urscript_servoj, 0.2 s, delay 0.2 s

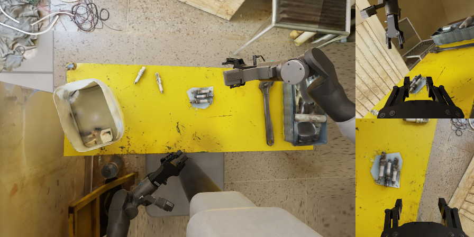R joints 60 36 -76 -88 2 26 58, 453 -64 186, 14 41 -90, 95 22 24, 64. L joints 50 27 12 -93 36 -60 12, 160 97 170, 67 -74 7, -64 -62 -45, 29. Camera 309 209 905, -2 -13 -99, -1 -99 13
servoj([1.0444, 0.6322, -1.3178, -1.5338, 0.0300, 0.4519, 1.0058]) # right
rq_move(29) # right
servoj([0.8748, 0.4705, 0.2131, -1.6208, 0.6236, -1.0436, 0.2151]) # left
rq_move(153) # left

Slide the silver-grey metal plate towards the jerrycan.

servoj([1.1123, 0.5030, -1.4348, -1.3939, -0.0916, 0.2455, 1.0847]) # right
rq_move(30) # right
servoj([0.7769, 0.3980, 0.1618, -1.3709, 1.3255, -1.1702, 0.7598]) # left
rq_move(156) # left
